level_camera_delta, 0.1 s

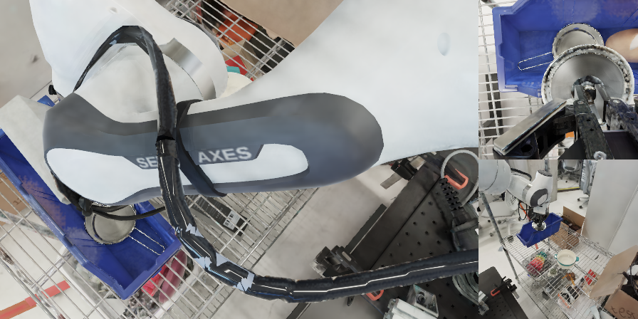R -191 568 190, -18 97 -18, -70 1 72, 16. Camera 748, 0 94 35, 100 0 0

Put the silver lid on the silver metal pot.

R469500475515498488484
